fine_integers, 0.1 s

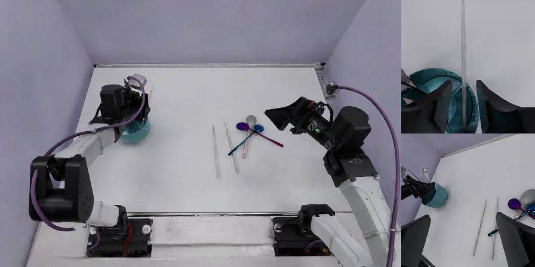R 284 -193 287, 84 52 -16, 33 -73 -60, 90. L 415 250 140, 81 -31 -50, -35 -94 0, 36. Camera -110 43 857, 50 -1 -87, -1 -100 0
28443,-19285,28715,-19572,953,-13727,8955,41534,25030,13956,25349,-4600,14551,3598

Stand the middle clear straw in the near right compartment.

28445,-19274,28734,-19571,931,-13739,8956,40287,24611,15931,25660,-4350,14190,3582
